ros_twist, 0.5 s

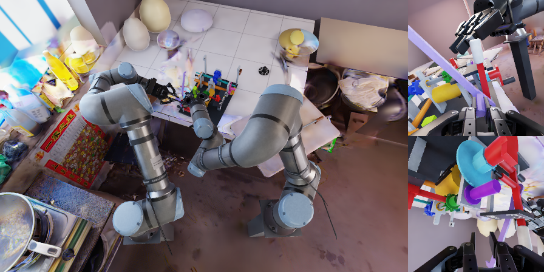R 593 57 175, 91 14 -39, -20 97 -12, 27. L 628 147 92, -35 -90 -25, -81 43 -41, 15. Camera -122 18 1068, 47 0 -89, -4 -100 -2

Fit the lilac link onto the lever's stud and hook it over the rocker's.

right_twist: {linear: {x: 0.000, y: 0.000, z: 0.000}, angular: {x: 0.00, y: 0.00, z: 0.00}}
right_gripper: {position: 0.027}
left_twist: {linear: {x: 0.020, y: -0.008, z: -0.006}, angular: {x: 0.25, y: 0.44, z: 0.02}}
left_gripper: {position: 0.000}
